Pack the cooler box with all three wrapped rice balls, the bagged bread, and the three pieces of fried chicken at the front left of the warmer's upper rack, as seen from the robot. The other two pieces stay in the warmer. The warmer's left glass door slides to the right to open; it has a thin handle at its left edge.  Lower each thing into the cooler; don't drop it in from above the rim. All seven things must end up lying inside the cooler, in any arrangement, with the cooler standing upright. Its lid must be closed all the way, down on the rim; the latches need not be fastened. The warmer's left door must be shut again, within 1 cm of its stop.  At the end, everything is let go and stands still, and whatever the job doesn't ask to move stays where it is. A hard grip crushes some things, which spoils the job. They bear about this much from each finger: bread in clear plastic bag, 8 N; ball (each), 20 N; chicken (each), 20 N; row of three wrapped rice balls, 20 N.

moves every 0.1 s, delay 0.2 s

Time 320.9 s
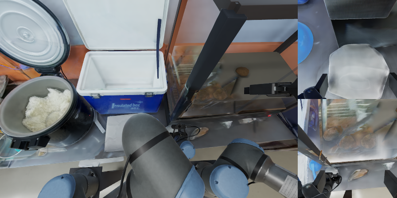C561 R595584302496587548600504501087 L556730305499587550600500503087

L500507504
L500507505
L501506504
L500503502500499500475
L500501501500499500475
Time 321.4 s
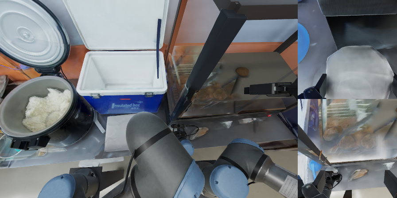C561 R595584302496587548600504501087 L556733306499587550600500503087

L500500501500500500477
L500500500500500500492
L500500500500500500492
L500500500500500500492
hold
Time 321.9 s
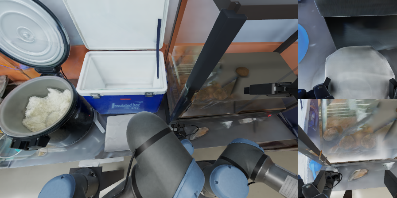C561 R595584302496587548600504501087 L556734307499587550600500503072

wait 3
L500498500
L500496500
L500491500
L501486501
L501483501
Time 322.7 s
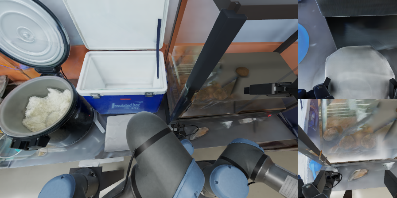C561 R595584302496587548600504501087 L556733307499587550600500503072

L500482500
L500482500
L500484500
L501490501
L500496500
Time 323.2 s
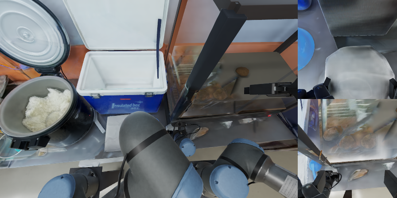C561 R595584302496587548600504501087 L556726307499587550600500503072

hold
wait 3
L500497499499499500490
L497491493497497499490
L492482484493495498490
L486472474489492497490
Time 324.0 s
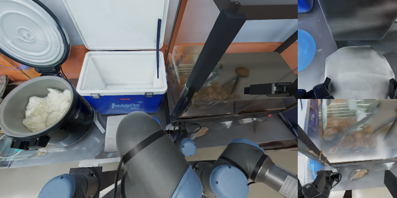C561 R595584302496587548600504501087 L556724306498587548600500504072

L479465465485489497490
L472460454482486497490
L464457444481484497490
L459456436480482498490
L454457430479480499490
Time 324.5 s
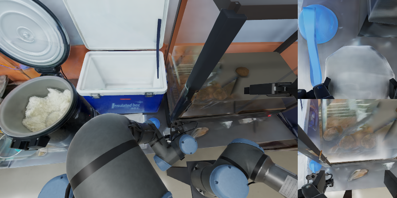C561 R595584302496587548600504501087 L546709289495596526598499522072

L451459426479479500490
L450462424480479501490
L452467427482480502490
L457472433483482502490
L464478443486485502490
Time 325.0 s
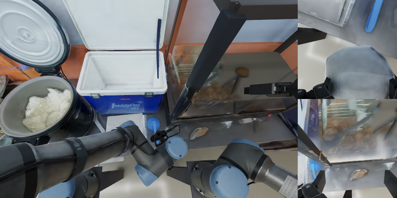C561 R595584302496587548600504501087 L524691256492599493586511550072

L473484456489488502490
L483491473494492502490
L492497488497496501490
L498500497
hold
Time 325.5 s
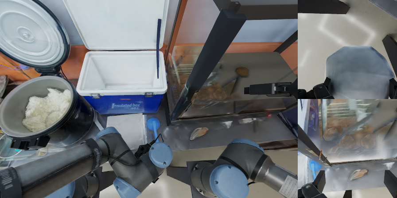C561 R595584302496587548600504501087 L512684238491597477576521561072

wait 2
L502497507501499500490
L510490525503495500490
L519477552506489500490
L525465580508483500490
L523452603510478501490
L516442621512475501490
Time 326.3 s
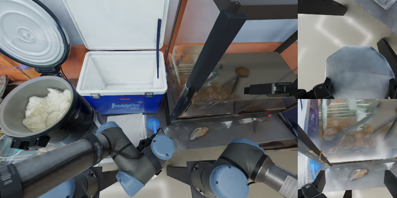C561 R595584302496587548600504501087 L518678253494598481569518571072

L504431633514472502490
L489424638515470502490
L488449589510480501490
L478447585509480501490
L466441588510478502490
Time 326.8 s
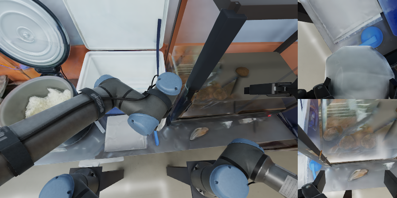C561 R595584302496587548600504501087 L520648309496600500534502594072

L469445581509480502490
L464451568508482502490
L460449563508482502490
L446435578511477502490
L455451555508482502490
